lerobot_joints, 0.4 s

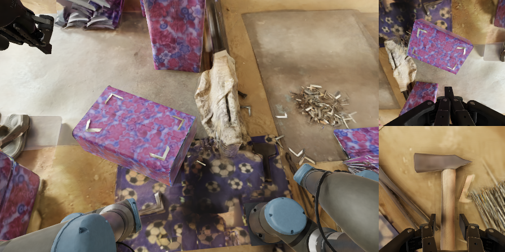R joints -137 -85 -157 -31 90 -12, 62 -607 33, -3 1 -100, -57 -82 1, 43. L joints -76 -74 -52 -126 82 -164, 320 250 734, 31 -4 -95, 6 100 -3, 0. Camera -84 -31 1069, 49 -3 -87, -7 -100 -1
{"right_j1.pos": -137.0, "right_j2.pos": -85.4, "right_j3.pos": -157.2, "right_j4.pos": -30.6, "right_j5.pos": 90.0, "right_j6.pos": -12.1, "right_grip.pos": 50, "left_j1.pos": -76.1, "left_j2.pos": -74.2, "left_j3.pos": -51.8, "left_j4.pos": -126.3, "left_j5.pos": 82.0, "left_j6.pos": -164.3, "left_grip.pos": 0}

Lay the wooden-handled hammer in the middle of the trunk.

{"right_j1.pos": -136.8, "right_j2.pos": -87.8, "right_j3.pos": -157.7, "right_j4.pos": -27.6, "right_j5.pos": 90.0, "right_j6.pos": -11.9, "right_grip.pos": 50, "left_j1.pos": -76.1, "left_j2.pos": -74.2, "left_j3.pos": -51.8, "left_j4.pos": -126.3, "left_j5.pos": 82.0, "left_j6.pos": -164.3, "left_grip.pos": 0}
